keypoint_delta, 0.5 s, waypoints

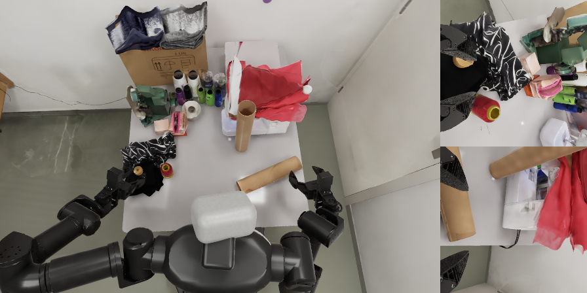R 357 1153 310, -16 58 80, 98 -1 20, 92. L -368 1196 302, 29 67 68, 92 0 -40, 52. Camera 1337, 0 94 33, 100 0 0

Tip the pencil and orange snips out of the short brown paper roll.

L504466513508516469506516485
